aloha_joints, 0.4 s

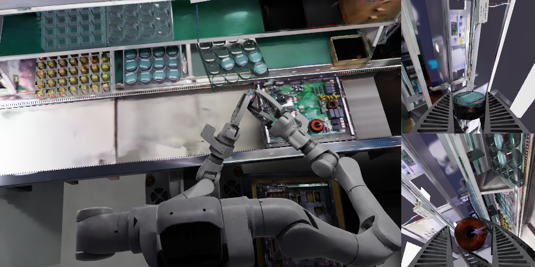R joints -122 -62 17 -99 155 -46 25, 430 -255 223, 77 64 4, -23 34 -91, 74. L joints 70 -2 61 -65 -89 -37 -50, 437 -224 224, 71 -49 50, -55 5 83, 59. Camera -28 -30 1252, 32 -2 -95, -10 -100 -2
[1.221, -0.035, 1.065, -1.133, -1.553, -0.642, -0.877, 0.49, -2.121, -1.074, 0.298, -1.736, 2.700, -0.801, 0.440, 0.62]

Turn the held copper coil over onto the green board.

[1.221, -0.036, 1.065, -1.133, -1.553, -0.642, -0.878, 0.43, -2.117, -1.077, 0.296, -1.739, 2.703, -0.795, 0.435, 0.49]
